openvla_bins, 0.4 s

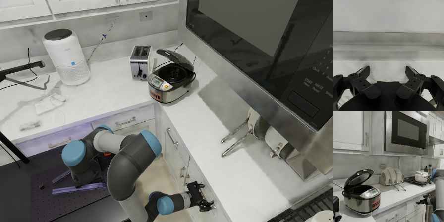R 225 447 1030, 83 5 55, 39 66 -64, 85. Camera 927, 0 -70 -72

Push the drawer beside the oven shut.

104 132 117 128 128 128 255
